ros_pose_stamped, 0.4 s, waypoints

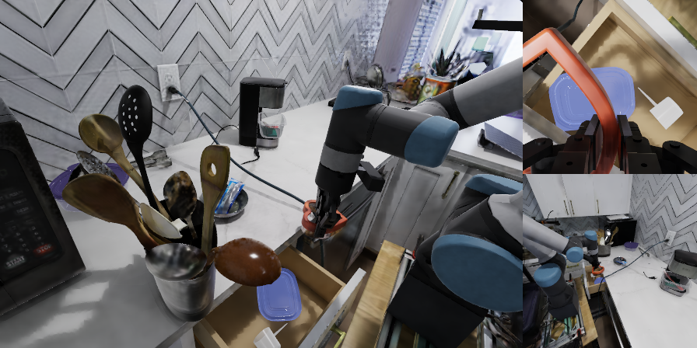R 254 165 67, -2 13 -99, -64 76 11, 12. Camera 76 576 463, 56 -63 -53, -72 -69 6
pose: {position: {x: 0.2540, y: 0.1645, z: 0.0675}, orientation: {x: -0.341, y: 0.938, z: 0.065, w: 0.013}}
gripper: {position: 0.0121}

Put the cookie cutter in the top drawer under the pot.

pose: {position: {x: 0.2152, y: 0.1960, z: 0.0261}, orientation: {x: -0.290, y: 0.953, z: 0.081, w: 0.010}}
gripper: {position: 0.0002}
